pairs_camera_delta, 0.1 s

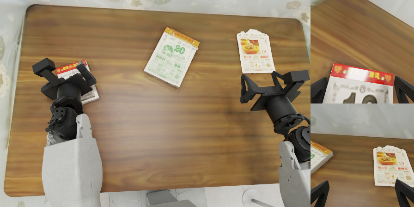R 291 -75 572, -15 -80 58, 99 -9 14, 89. L -256 -94 613, -28 -68 68, 88 -46 -10, 89. Camera 634, 12 -23 -97

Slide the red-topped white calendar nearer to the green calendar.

R: position x=-2 y=+0 z=+0 rotation rx=+0.0 ry=-0.3 rz=+0.2 | L: position x=+32 y=+10 z=+3 rotation rx=+0.1 ry=+0.2 rz=-0.1
